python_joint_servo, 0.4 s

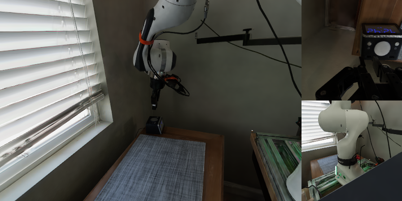R joints -23 44 -18 -102 35 148 -69, 517 -435 125, 15 0 -99, -9 100 -1, 22. Camera 255 342 488, 32 -87 -37, -95 -32 -7
arm.servo_j([-0.410, 0.769, -0.321, -1.779, 0.607, 2.577, -1.211])
arm.gripper.move(0.022)

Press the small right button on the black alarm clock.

arm.servo_j([-0.353, 0.577, -0.402, -1.922, 0.519, 2.496, -1.164])
arm.gripper.move(0.082)
